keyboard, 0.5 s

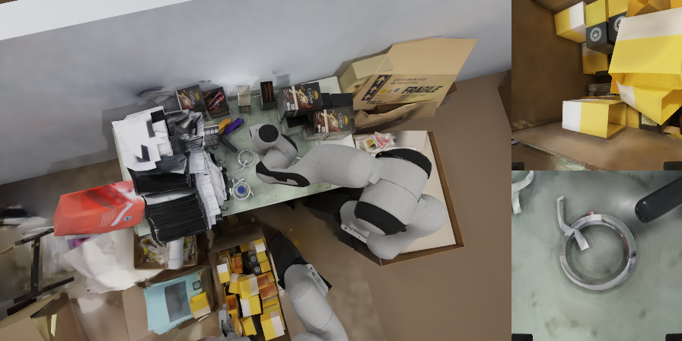R 21 1029 189, -10 99 -3, -32 0 95, 76. L -134 1151 -596, -14 82 56, 19 57 -80, 78. Camera 1137, 1 100 9, 100 -1 0

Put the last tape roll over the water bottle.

R> a11 f48 s3 q2 l1 z2
